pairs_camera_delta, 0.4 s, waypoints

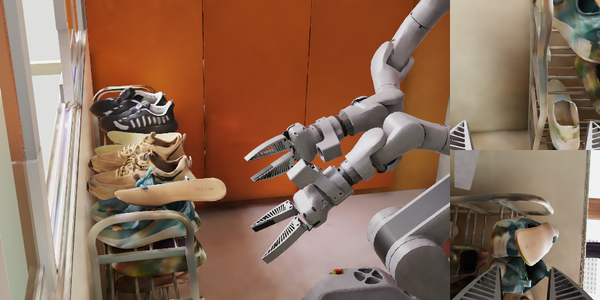R 73 43 1519, -89 41 -18, -28 -83 -48, 50. L 84 210 1402, -76 63 17, -14 -41 90, 119. Base. Camera 792, 0 -91 -41

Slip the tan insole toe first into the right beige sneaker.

R: position x=+0 y=+0 z=+0 grip=-1 | base forward=+14 left=+12 turn_left=+0.0
